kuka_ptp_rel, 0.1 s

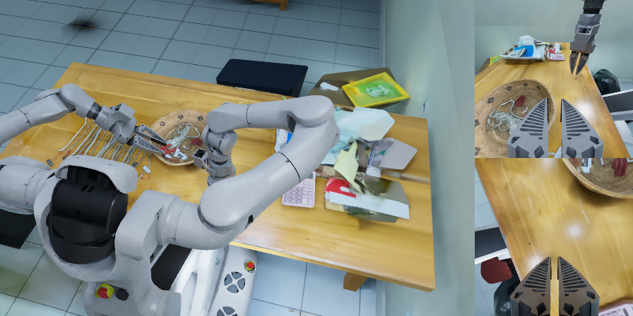R joints 33 -41 -121 -125 110 -62 -23, 340 -112 57, 2 3 -100, 95 -33 1, 16. L joints 51 77 33 -107 -42 9 -61, 434 135 146, 7 -79 -61, -100 -9 -1, 31. Camera -274 -334 1150, 58 15 -80, 25 -97 -1

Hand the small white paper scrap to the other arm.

R: PTP_REL {A1 0.81, A2 0.65, A3 -0.90, A4 0.05, A5 0.22, A6 0.40, A7 0.44}
R: GRIP(15.9)
L: GRIP(32.3)
